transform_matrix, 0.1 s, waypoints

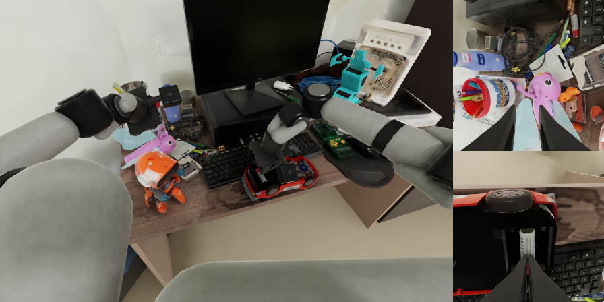R 473 -41 84, -2 17 -99, -29 94 16, 2. L 549 246 220, 64 -20 -75, -77 -30 -57, 22. Base. Camera 63 61 586, 70 0 -71, -2 -100 -1
right matrix: -0.957 -0.289 -0.023 0.473 -0.288 0.943 0.165 -0.041 -0.026 0.165 -0.986 0.084; gripper: 0.002
left matrix: 0.106 -0.765 0.635 0.549 -0.933 -0.298 -0.203 0.246 0.345 -0.571 -0.745 0.220; gripper: 0.022
base: 0.000 0.000 0.000

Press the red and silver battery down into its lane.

right matrix: -0.958 -0.286 -0.014 0.473 -0.284 0.943 0.173 -0.038 -0.036 0.170 -0.985 0.080
left matrix: 0.109 -0.767 0.633 0.549 -0.933 -0.299 -0.202 0.246 0.344 -0.568 -0.748 0.220; gripper: 0.021
